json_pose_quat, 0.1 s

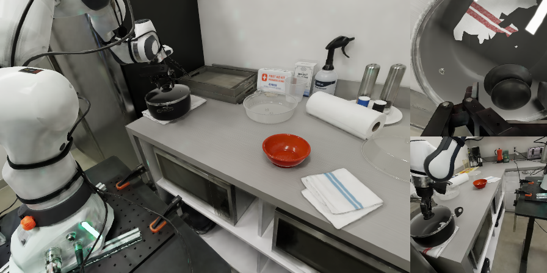R 607 491 156, 23 17 -96, -62 78 -1, 67. Camera 36 -470 562, 52 64 -56, 71 -69 -12
{"arm": {"position": [0.607, 0.491, 0.156], "rotation": [0.138, -0.327, 0.934, 0.045], "gripper": 0.067}}

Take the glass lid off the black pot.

{"arm": {"position": [0.609, 0.494, 0.156], "rotation": [0.145, -0.326, 0.933, 0.050]}}
